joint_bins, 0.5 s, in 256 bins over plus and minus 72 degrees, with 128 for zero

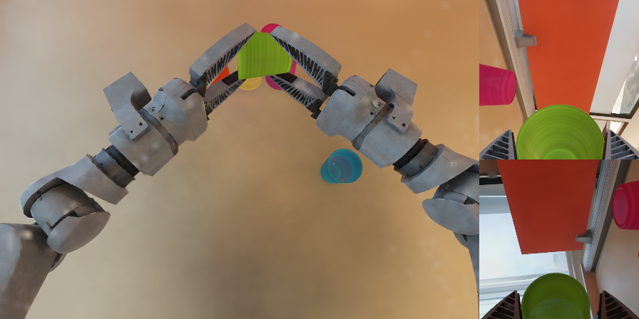R joints -60 -10 5 -102 110 -47 -13, 557 -23 251, 71 70 -8, -11 0 -99, 71. L joints 60 32 10 -105 -123 29 4, 555 30 254, 70 -71 -7, 11 0 99, 83. Camera 298 61 626, 23 -5 -97, -4 -100 4

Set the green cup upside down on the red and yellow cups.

128 128 128 127 128 128 128 121 128 128 128 128 128 128 128 163
